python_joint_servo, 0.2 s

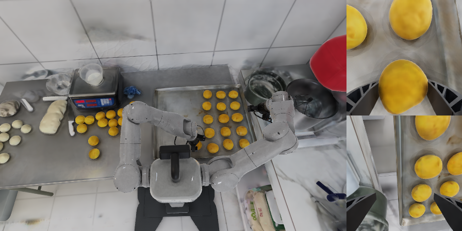R joints -123 37 76 -68 -68 -38 -39, 451 -544 134, 34 14 -93, -1 99 15, 89. L joints 158 92 -147 -105 -106 38 0, 256 -144 26, -3 -27 -96, -99 10 0, 70. Camera -164 -6 1200, 49 1 -87, -3 -100 -2
right.servo_j([-2.145, 0.648, 1.327, -1.182, -1.194, -0.656, -0.681])
right.gripper.move(0.089)
left.servo_j([2.753, 1.607, -2.572, -1.838, -1.845, 0.657, 0.001])
left.gripper.move(0.070)

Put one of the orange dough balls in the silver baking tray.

left.servo_j([2.740, 1.629, -2.542, -1.829, -1.855, 0.622, -0.016])
left.gripper.move(0.084)
